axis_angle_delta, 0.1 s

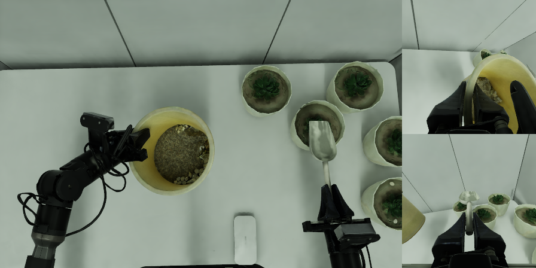R 318 -306 290, 97 1 -24, -4 -98 -21, 11. L 477 86 278, 48 -61 -63, -34 -79 51, 12. Camera 327 -33 1146, 16 -1 -99, -8 -100 0

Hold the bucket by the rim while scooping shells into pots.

right position: 0.1 -3.2 -2.1; rotation: -0.14 0.14 -0.98 5.2; gripper: 0.0
left position: -0.5 -0.2 -0.6; rotation: -0.72 0.69 -0.07 6.5; gripper: 0.0
